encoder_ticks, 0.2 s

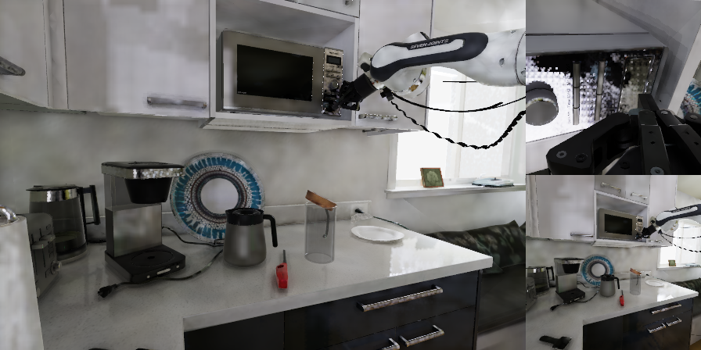R joints 19 7 -16 -77 22 149 -112, 776 89 562, 88 23 -41, -40 -10 -91, 0. Camera -58 701 376, 93 -35 -8, -35 -94 1
2268,2129,1871,1174,2293,3739,771,0

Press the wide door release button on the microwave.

2252,2172,1870,1237,2325,3717,750,0
